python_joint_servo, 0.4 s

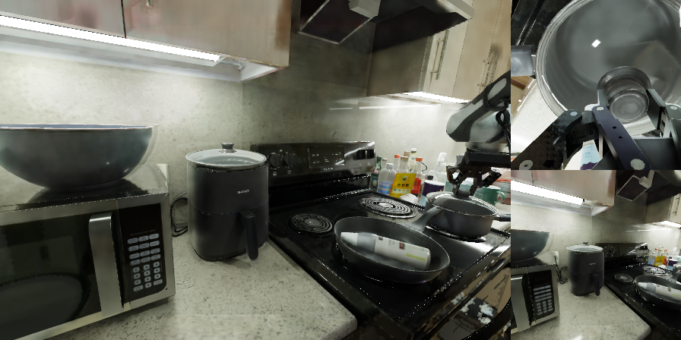R joints -32 24 -17 -97 9 137 -2, 498 -539 200, 19 -21 -96, 76 65 0, 41. Camera 163 451 423, 88 -42 -22, -42 -91 3
arm.servo_j([-0.560, 0.425, -0.300, -1.700, 0.158, 2.398, -0.028])
arm.gripper.move(0.041)

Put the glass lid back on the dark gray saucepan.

arm.servo_j([-0.582, 0.509, -0.294, -1.560, 0.170, 2.255, -0.029])
arm.gripper.move(0.000)
